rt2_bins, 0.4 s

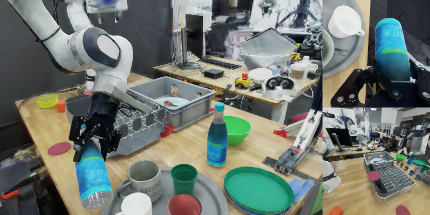R 324 -65 182, -57 -44 -69, -74 -7 66, 64. Camera 236 -520 515, 51 75 -42, 81 -58 -6

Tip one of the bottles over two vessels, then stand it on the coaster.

0 125 174 130 162 131 146 184
